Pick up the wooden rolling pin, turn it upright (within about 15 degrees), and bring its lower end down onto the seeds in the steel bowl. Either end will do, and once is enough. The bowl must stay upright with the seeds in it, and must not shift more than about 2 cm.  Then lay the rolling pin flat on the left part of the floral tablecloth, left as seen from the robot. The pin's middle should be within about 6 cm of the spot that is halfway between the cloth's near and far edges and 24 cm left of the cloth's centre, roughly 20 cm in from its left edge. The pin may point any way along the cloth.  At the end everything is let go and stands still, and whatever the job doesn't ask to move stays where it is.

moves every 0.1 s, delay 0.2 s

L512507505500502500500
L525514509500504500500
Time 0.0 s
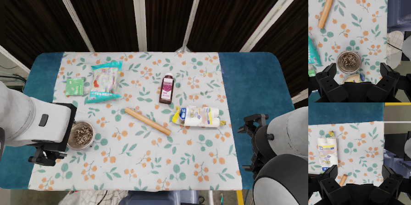C569 R558611261500600498493498400085e550524144 L436613269502600497493497400085e425524155

L526515509500504500500
L535521510499505500495
L539525512499505499495
L544527514499505499500
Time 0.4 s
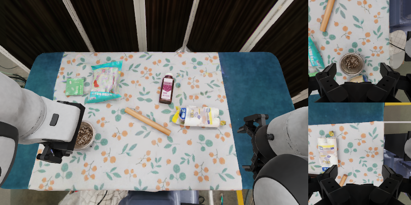C569 R558611261500600498493498400085e550524144 L441615271500600499488499401083e425522157

L536523511498503499500
L537524512498503499500
L538523514498503499500
L543524516499504499500
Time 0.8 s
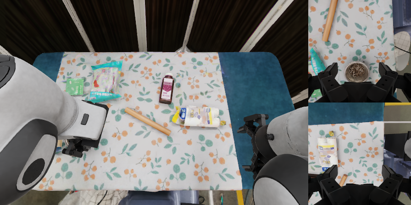C569 R558611261500600498493498400085e550524144 L451621274500600499483499402080e426520165

L537521513498503499500
L539522514498503499495
L540524515498503498495
L543526516498504498500
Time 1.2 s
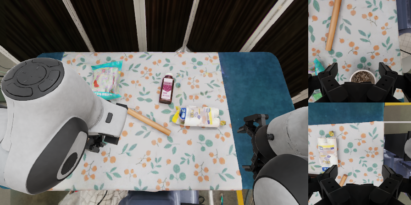C569 R558611261500600498493498400085e550524144 L461627278500600500478500403078e428518173

L536523513498503499500
L537525513498503499500
L539527514498503499500
L542529516498504499500
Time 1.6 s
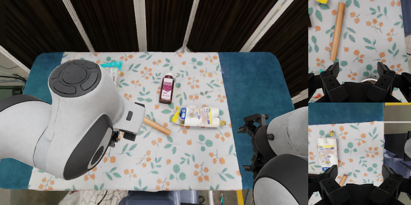C569 R558611261500600498493498400085e550524144 L471632281500600500473500404075e431517183

L536525513498503499500
L536528514498503500495
L536530514499504500495
L538534516499505501500
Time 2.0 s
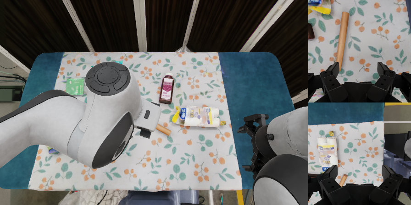C569 R558611261500600498493498400085e550524144 L481638284501600500468500405073e434517193

L531529513499504501500
L530533513499505501500
L529536514499506501500
L530539515500506501500
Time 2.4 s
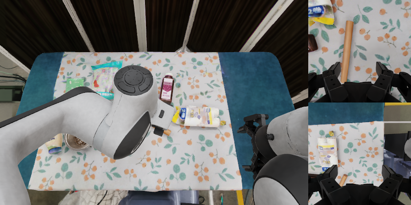C569 R558611261500600498493498400085e550524144 L490646287501600500464500407069e438518203

L526535512500505501500
L522535510499504501495
L517532508499504501495
L513530507500504501500
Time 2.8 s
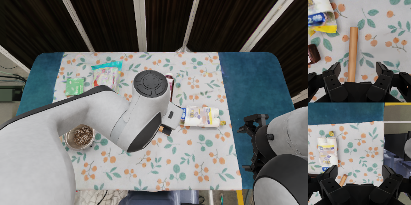C569 R558611261500600498493498400085e550524144 L497654290501600500458500409068e442521213

L510526506500504501500
L509523505500503501500
L508520504
L507517504500502501500
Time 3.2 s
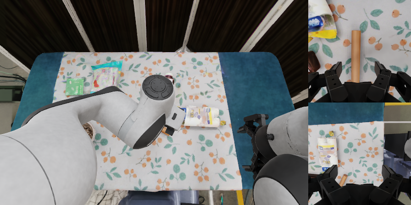C569 R558611261500600498493498400085e550524144 L500661291501600500454500411064e445524219

L506516504
L506516504500502501500
L505516504
L504514503
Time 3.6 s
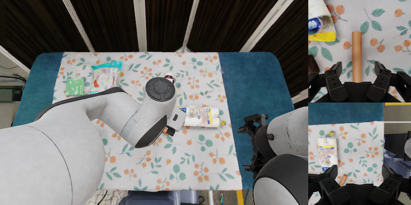C569 R558611261500600498493498400085e550524144 L501664291501600500452500412064e446526222

L503511503
L503509503
L502507503
L502506503
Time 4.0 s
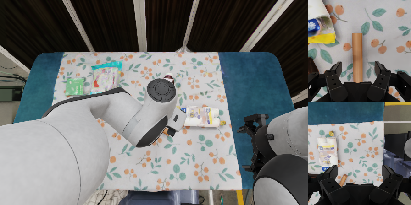C569 R558611261500600498493498400085e550524144 L502666292501600499451500413064e446527224

L502507503
L502506502
L501505502
L500503501
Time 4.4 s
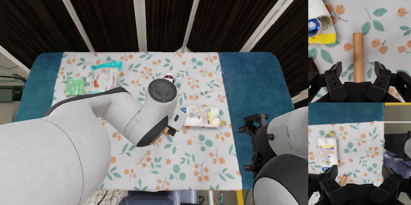C569 R558611261500600498493498400085e550524144 L502667292500600500451500413064e447527224

hold
hold
hold
hold
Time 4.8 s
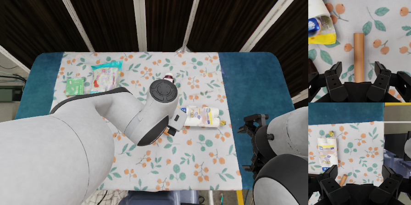C569 R558611261500600498493498400085e550524144 L502668292500600499452499413064e447528226

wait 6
L500510499
L500521499
L500530499
L500538498
L500537498
L500532499
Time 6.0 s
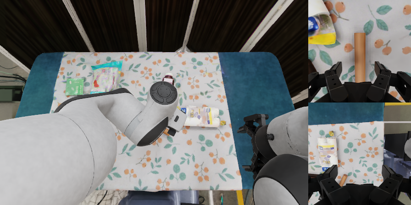C569 R558611261500600498493498400085e550524144 L502673293500600500451500413064e449530228

L501522500
L502512502
L502506503
L502503504
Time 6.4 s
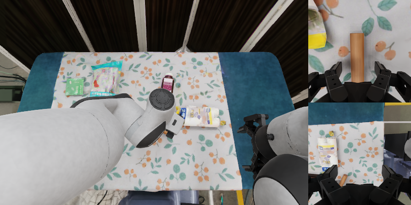C569 R558611261500600498493498400085e550524144 L502680291500600499451499413064e450533232

L502503504
L501503503
L501504502500500500460
L501504501500500500460
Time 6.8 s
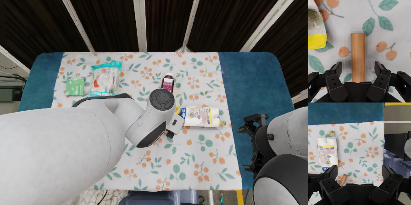C569 R558611261500600498493498400085e550524144 L502680292500600500451500413064e451533233

L501503501500500500460
L501502501500500500460
L501500500500500500460
L500499500500500500467
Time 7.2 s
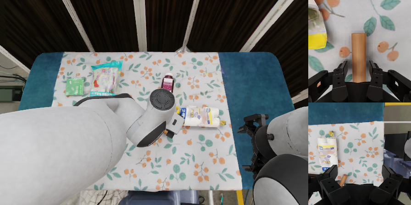C569 R558611261500600498493498400085e550524144 L502681292500600500451500413033e451534233

L500499499500500500475
L499499499500500500475
L499499499500500500475
hold
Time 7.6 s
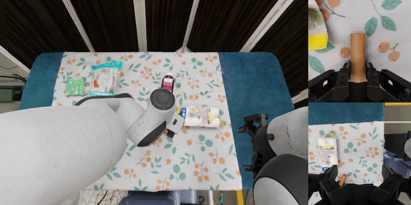C569 R558611261500600498493498400085e550524144 L502681292500600500451500413025e451533233

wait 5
L499486499
L499474499
L495457498497499494490
L490442496493499489490
L478436493490499483490
L465436490488499480490
L453441487488499478490
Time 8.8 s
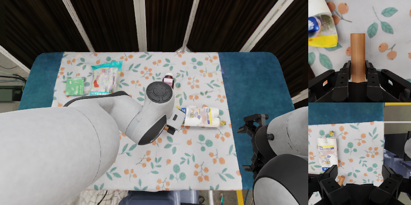C569 R558611261500600498493498400085e550524144 L503670294509599496454500411025e446529228

L448446483489498477490
L444451481489498477490
L443453480490497476490
L448458481492497478490
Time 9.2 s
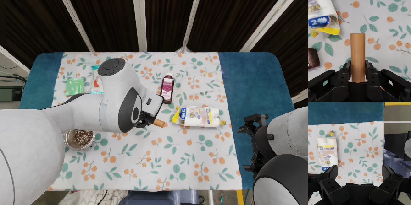C569 R558611261500600498493498400085e550524144 L489654293531594484458498409025e437522218

L453463484493497479490
L460467485494497480490
L464469486495498480490
L465470487496497480490
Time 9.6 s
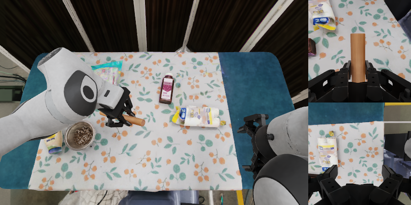C569 R558611261500600498493498400085e550524144 L471645290548585477462497407025e431519210

L466471489496497480490
L466471491496497480490
L465470493496497479490
L467471497497496479490
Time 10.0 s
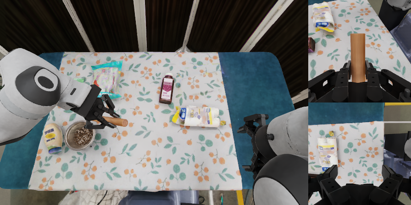C569 R558611261500600498493498400085e550524144 L457638286563573474466496406025e427519208

L466472499498496478490
L465474501498496477490
L467477503498496478490
L465479504497496477490
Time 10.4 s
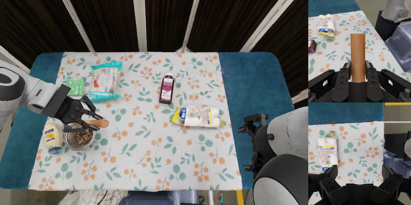C569 R558611261500600498493498400085e550524144 L446632284573563474470496405025e423519209

L463480505497496477490
L465481506498497477490
L465482507499496477490
L469483507499496478490
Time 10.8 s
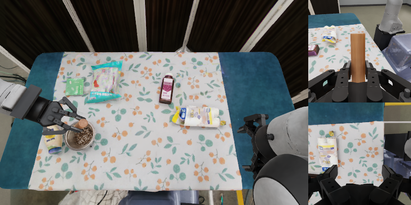C569 R558611261500600498493498400085e550524144 L434628282584548474474495404025e416521214

L473484508500496479490
L480486509501497482490
L484487509502497482490
L487487509502497483490
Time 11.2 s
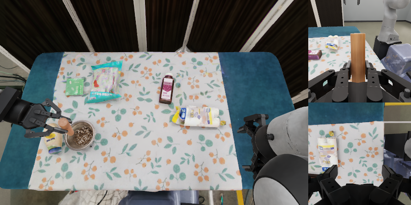C569 R558611261500600498493498400085e550524144 L424625281591534476477494403025e410525219

L488487509502497483490
L489487509502497484490
L489487509503497485490
L491488509503497487490
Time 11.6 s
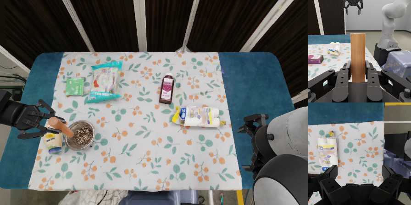C569 R558611261500600498493498400085e550524144 L421624280595523478479494403025e405528223

L491488509503496483490
L491487509502495479490
L492488509502495479490
L493491509503495484490
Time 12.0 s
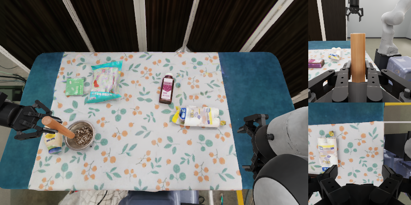C569 R558611261500600498493498400085e550524144 L419623280597513479480494402025e401531226

L494492509504496489490
L496490510505497492490
L497488510505498493490
L498487509505498494490
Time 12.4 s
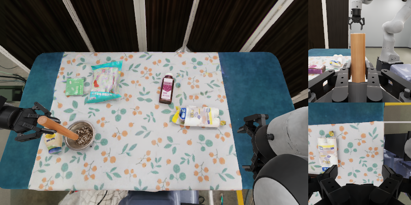C569 R558611261500600498493498400085e550524144 L417623281598504482482494402025e398534229

L498491507504499495490
L498496504503499497490
L499499502
hold
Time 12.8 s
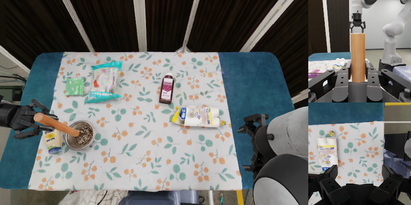C569 R558611261500600498493498400085e550524144 L417620283599501483483498401025e397534229

hold
hold
hold
hold
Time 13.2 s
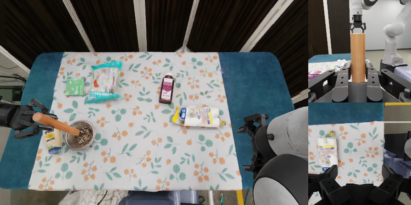C569 R558611261500600498493498400085e550524144 L417621283599500484484499401025e397535230

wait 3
L500514499
L501526499
L501528499
L501534499
L501534500
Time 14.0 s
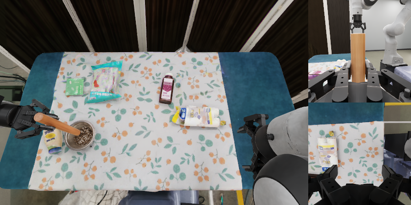C569 R558611261500600498493498400085e550524144 L417623283599499484484499401025e396536231

L500532500
L500529500
L499524500
L499521500
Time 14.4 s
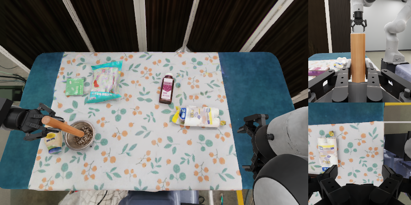C569 R558611261500600498493498400085e550524144 L417631283599498485485499401025e394540234

L499519499501502502490
L499518499501502503490
L499518498501502503490
L499518498501502503490
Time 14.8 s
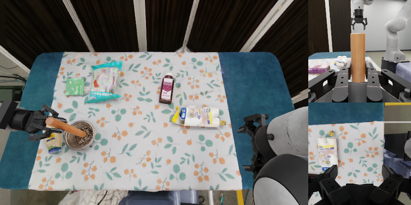C569 R558611261500600498493498400085e550524144 L417635283599497485485499401025e392542236

L499517497501502503490
L500514497501502503490
L500512497501502503490
L500512497501502503490
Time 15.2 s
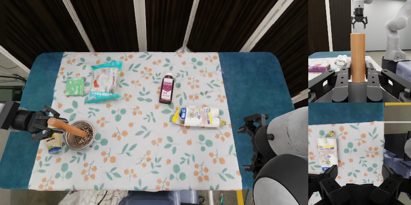C569 R558611261500600498493498400085e550524144 L417636283599497486486499401025e392544237

L500512497501502503490
L500512497501502503490
L500512497501502503490
L500512497500502503490
L499512498
L499512498
L499512498
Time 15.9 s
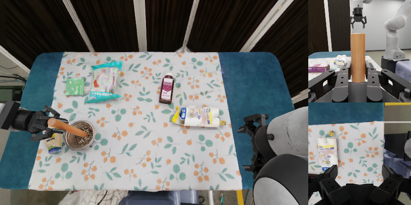C569 R558611261500600498493499400085e550524144 L417637283599498484484500401025e392543237

L499512498
L499512498
L499511498
L499511498
L499511498
L499511498
L499511499
L499511499
L499494499
L500477499
L502459501500500507490
L504441503501500511490
L508445505501500518490
L513456504502499523490
L518472501502499526490
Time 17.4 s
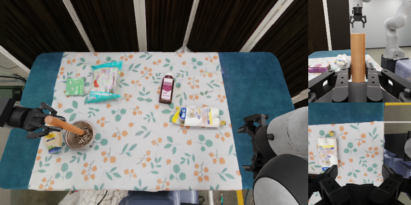C569 R558611261500600498493499400085e550524144 L416628286598509484483501401025e397537232

L520483498502498527490
L521491498501498527490
L522495499501497526490
L524499502501497526490
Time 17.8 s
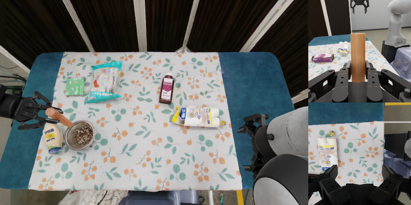C569 R558611261500600498493499400085e550524144 L418626290593533484483502401025e405529224

L525502503502497526490
L526506504502497526490
L526509505502496526490
L525513505501496526490
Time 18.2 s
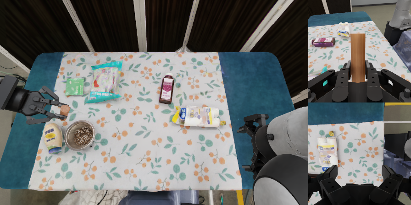C569 R558611261500600498493499400085e550524144 L422630295581557487483502401025e413523217

L524517504501496526490
L523522504501495526490
L522525504502495526490
L521529503502495526490
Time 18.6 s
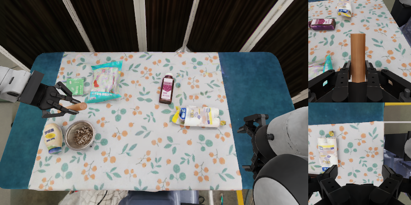C569 R558611261500600498493499400085e550524144 L428638301562578490483501401025e420521214

L520532503502495525490
L514521498501495518490
L511525498501495518490
L507531499500495519490
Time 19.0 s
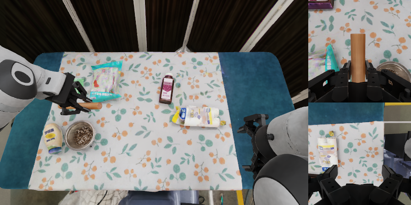C569 R558611261500600499493499400085e550524144 L434648306540591495483502401025e424521215

L504527498500494516490
L507532498500494517490
L506537498501494519490
L504529497500494515490
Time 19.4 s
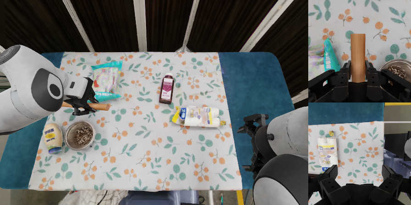C569 R558611261500600499493499400085e550524144 L436658309520598498483501401025e426523219

L504531495500495514490
L501532495501494515490
L497533495501494512490
L497534493500494507490
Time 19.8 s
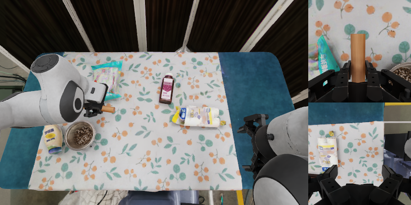C569 R558611261500600499493499400085e550524144 L438667310506600500483501402025e428525225

L495530492500494503490
L492525493499494502490
L491518494499494502490
L493513495499494502490
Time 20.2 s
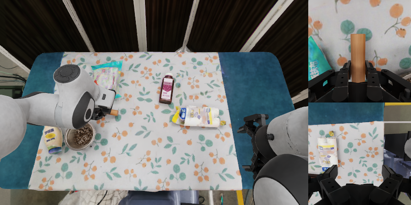C569 R558611261500600499493499400085e550524144 L439677309501600500483501401025e429529232

L495506497500494502522
L496501498500495501522
L496498498500495501522
L495497497499495501514
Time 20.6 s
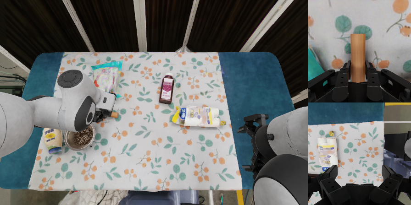C569 R558611261500600499493499400085e550524144 L439681309501600500483501401033e429531235

L495498497499495501506
L495498496499495501500
L496498496499495501500
L497498496499496501500
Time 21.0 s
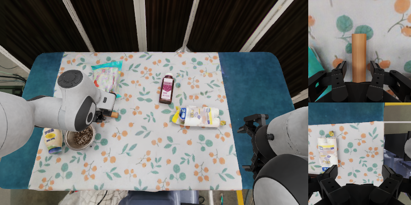C569 R558611261500600499493499400085e550524144 L438681309501600501485501401047e429531235

L499498496
L500498496
L500497496
L500497496
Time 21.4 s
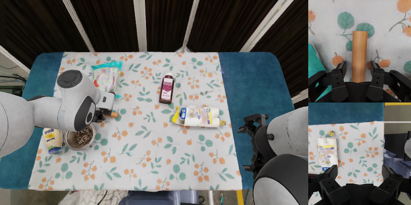C569 R558611261500600499493499400085e550524144 L438681309500600501488501401047e429531235

L499485497
L499472498
L499453499500501500518
L500439499501501500518
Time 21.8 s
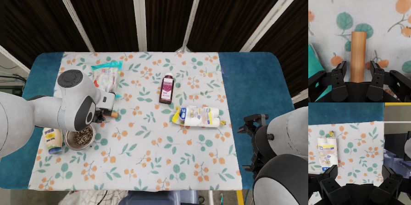C569 R558611261500600499493499400085e550524144 L437679308500600499488499401047e429529232

L501432498501501499514
L503432496501501498506
L504452494
L503473494
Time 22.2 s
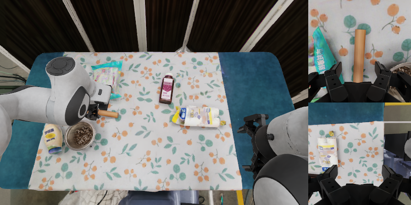C569 R558611261500600499493499400085e550524144 L437662310498600500489500401065e429524223

L503492494
L503503494
L503506495
L503504496
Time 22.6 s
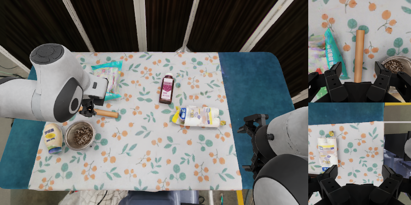C569 R558611261500600499493499400085e550524144 L437654309498600501489500401065e430521215

L502503499
hold
L499501502
L499500502
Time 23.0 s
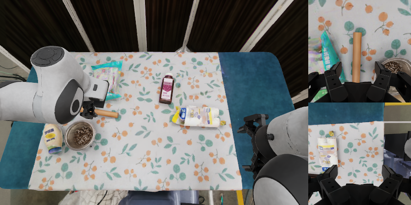C569 R558611261500600499493499400085e550524144 L438655307500600499488499401065e430521215

L499500502
L500500502
L501501502
hold
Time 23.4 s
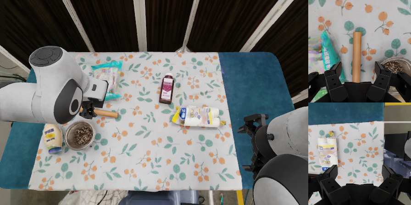C569 R558611261500600499493499400085e550524144 L437655308500600500487500401065e429521215

hold
hold
hold
hold
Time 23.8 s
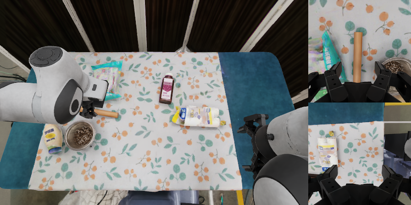C569 R558611261500600499493499400085e550524144 L437655308500600500487500401065e429521215

hold
hold
hold
hold
